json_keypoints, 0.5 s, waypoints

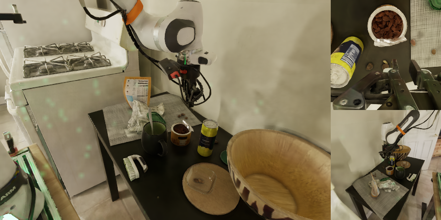R 607 -74 170, 10 -7 -99, 50 87 -1, 24. Camera 106 -430 512, 61 59 -53, 72 -70 4
{"arm": {"points": [595.6, -65.7, 288.8, 596.2, -93.1, 169.9, 618.4, -54.6, 169.5]}}

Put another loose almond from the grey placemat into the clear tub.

{"arm": {"points": [679.1, 3.3, 185.2, 688.3, -25.7, 65.9, 703.0, 27.1, 66.8]}}
